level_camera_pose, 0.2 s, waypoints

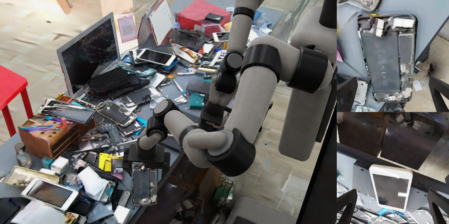R 124 923 1028, -22 94 26, -21 22 -95, 89. L -65 952 836, -3 100 1, 100 3 -3, 89. Camera 1002, 0 65 76, 100 0 0
R531731507478594526479522405089 L484738459497600501600503497089

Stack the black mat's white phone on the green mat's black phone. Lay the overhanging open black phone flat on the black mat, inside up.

R531733508479594526479522405089 L483739458496600500600504498089
